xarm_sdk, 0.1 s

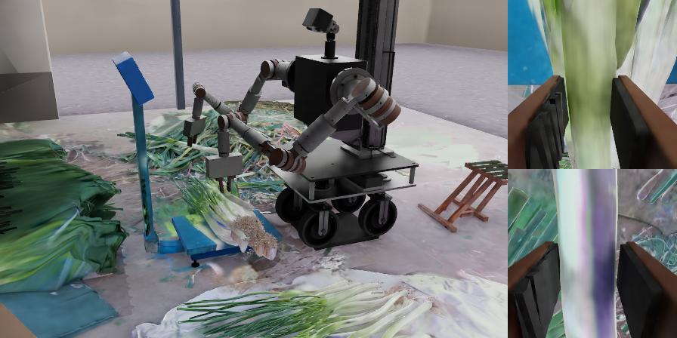R 435 -582 337, 17 -16 -97, -70 -72 0, 30. L 428 30 313, -1 0 -100, -100 -6 1, 23. Camera 891 1684 1024, -32 -88 -34, -94 34 0
right.set_servo_cartesian([435.2, -582.5, 336.8, 179.9, -13.6, -44.1])
right.set_gripper_position(359)
left.set_servo_cartesian([427.6, 30.5, 312.7, 179.3, 0.0, -86.6])
left.set_gripper_position(271)

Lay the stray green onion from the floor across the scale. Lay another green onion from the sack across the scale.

right.set_servo_cartesian([435.3, -582.8, 337.1, 179.8, -13.7, -43.8])
right.set_gripper_position(0)
left.set_servo_cartesian([428.1, 19.5, 281.6, 179.5, -0.1, -87.2])
left.set_gripper_position(2)
